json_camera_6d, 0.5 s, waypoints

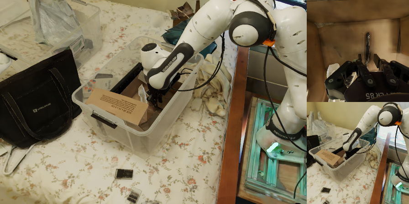R 24 7 1238, 13 70 70, -56 64 -53, 37. Camera 994, -1 -65 -76
{"arm": {"position": [0.024, 0.007, 1.238], "rotation": [0.822, 0.324, -0.469, -0.556, 0.638, -0.533], "gripper": 0.037}}

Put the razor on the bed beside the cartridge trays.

{"arm": {"position": [0.026, 0.028, 1.257], "rotation": [0.824, 0.319, -0.469, -0.552, 0.639, -0.535], "gripper": 0.037}}
